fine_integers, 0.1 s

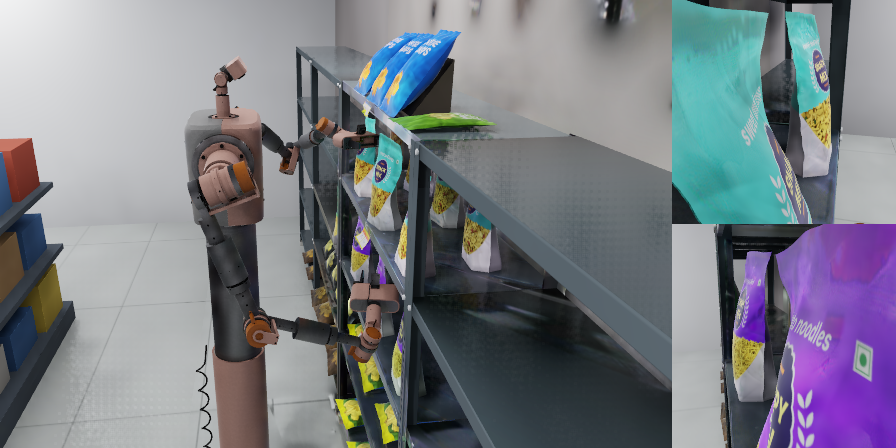R 450 -87 -147, 23 96 17, 97 -23 1, 78. L 459 93 238, 21 -97 8, -98 -21 0, 78. Camera 87 -1768 654, 13 93 -34, 99 -14 0
45001,-8738,-14670,-12385,-9852,-14737,7800,45858,9266,23770,12979,-10482,14132,7800

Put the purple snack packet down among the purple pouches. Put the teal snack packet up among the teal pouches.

44207,-9920,-14586,-12459,-9690,-14986,7800,45188,10455,23789,12693,-10176,14246,7800
